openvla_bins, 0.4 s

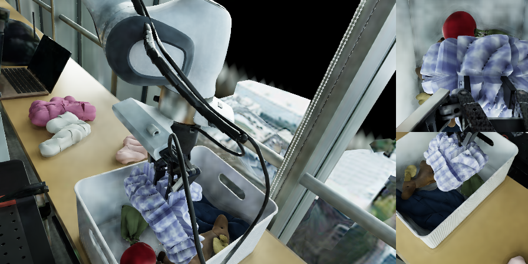R -69 111 509, -24 85 47, -62 -51 60, 40. Camera 554, 22 -85 -48

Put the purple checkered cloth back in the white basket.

121 153 142 128 128 127 3
